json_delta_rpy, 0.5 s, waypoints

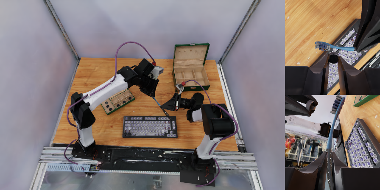R 267 -91 150, 7 100 2, 33 -1 -95, 9. L 308 -29 203, 28 -52 -81, -59 -76 29, 14. Camera -146 -47 954, 50 9 -86, 13 -99 -3

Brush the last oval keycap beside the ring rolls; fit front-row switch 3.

{"right": {"position": {"x": -2.5, "y": 1.5, "z": -0.4}, "rotation": {"roll": 0.0, "pitch": 0.0, "yaw": 0.4}, "grip": 0.00}, "left": {"position": {"x": 4.4, "y": -0.7, "z": -8.7}, "rotation": {"roll": 2.3, "pitch": 0.3, "yaw": -3.6}, "grip": 0.00}}
